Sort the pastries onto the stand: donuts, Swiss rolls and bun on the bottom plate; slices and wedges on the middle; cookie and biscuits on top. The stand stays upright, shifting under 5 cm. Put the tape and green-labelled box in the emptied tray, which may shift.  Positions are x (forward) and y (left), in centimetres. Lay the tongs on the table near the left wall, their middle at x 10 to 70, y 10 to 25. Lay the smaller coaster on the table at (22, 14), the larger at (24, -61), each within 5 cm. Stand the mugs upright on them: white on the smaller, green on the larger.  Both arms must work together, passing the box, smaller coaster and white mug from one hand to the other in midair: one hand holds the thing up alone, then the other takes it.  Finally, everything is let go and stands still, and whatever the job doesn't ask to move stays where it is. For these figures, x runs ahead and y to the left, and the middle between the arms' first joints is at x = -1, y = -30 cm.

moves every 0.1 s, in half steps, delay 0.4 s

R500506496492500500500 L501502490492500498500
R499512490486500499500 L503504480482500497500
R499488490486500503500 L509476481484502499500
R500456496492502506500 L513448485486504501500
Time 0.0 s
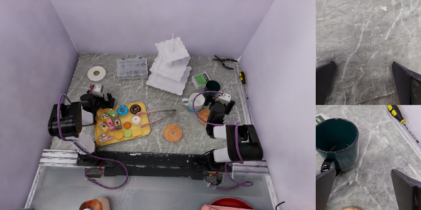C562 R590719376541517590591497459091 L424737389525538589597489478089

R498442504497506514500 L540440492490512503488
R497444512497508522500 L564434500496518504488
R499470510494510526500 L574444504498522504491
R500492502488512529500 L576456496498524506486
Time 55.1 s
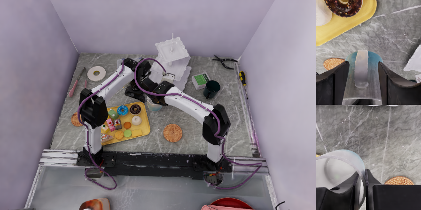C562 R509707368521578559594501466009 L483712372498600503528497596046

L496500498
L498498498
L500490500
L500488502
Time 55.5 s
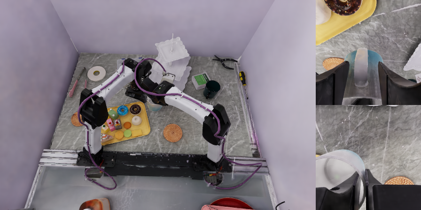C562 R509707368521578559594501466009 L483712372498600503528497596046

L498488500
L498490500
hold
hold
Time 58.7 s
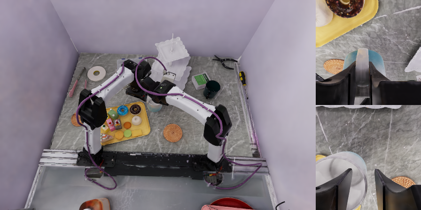C562 R508705369520577561594503465039 L482713371498600504528497596016

R513468489496500494500
R508444494
R502424498
R502418500
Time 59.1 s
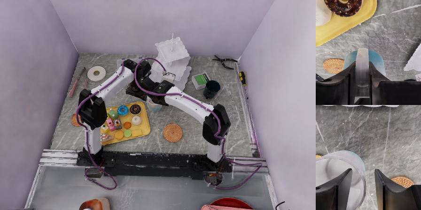C562 R510706368522578559594500465039 L483712372499600505528496596016

R512428493502498502500
R518440491502498502500
R535456478500496502500 L492500502500506500490
R544452471500492504500 L484500503500510500490
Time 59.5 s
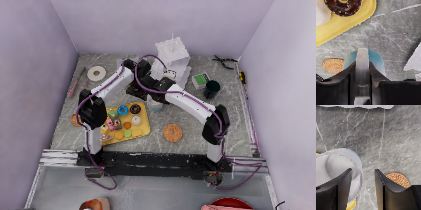C562 R510698368522578559594499465039 L483712372499600505528496596016

R548456461498482506500 L458500508500522502490
R549466451492472504500 L433498514498530504490
R532484458488464503504 L411498517498536504490
R508496469486460505500 L401496514498542506490
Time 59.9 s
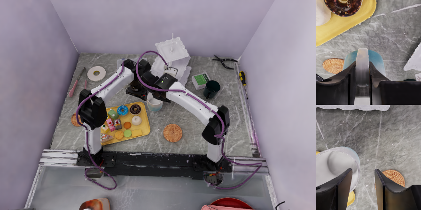C562 R512694366523578559594498466039 L483712372499600505529496596016

R491504479486458505500 L402496508496546506490
R485506481486456505500 L402494498496548506490
R485500483488456507500 L399492494494548506490
R485496483490456509500 L395492490494546506490
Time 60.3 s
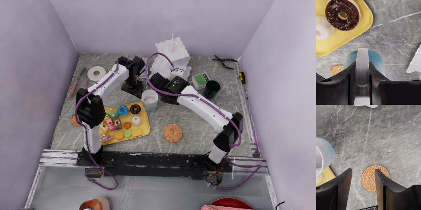C562 R520690359518579558597495477042 L472712377499600505540496592016

R487490487495464510500 L419492485494536506490
R485490487495464512507 L421490481494536504490
R485490489495462512507 L416490475492538502490
R485492487495460510505 L404490474490542503490
